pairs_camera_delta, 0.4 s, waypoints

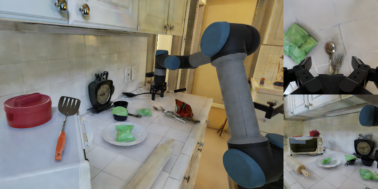R 103 22 1172, -6 95 31, 66 -19 72, 85. Camera 461, 6 -95 -31

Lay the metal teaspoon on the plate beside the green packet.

position x=-11 y=+19 z=+9 rotation rx=+0.2 ry=-5.7 rz=-2.4 grip=-38
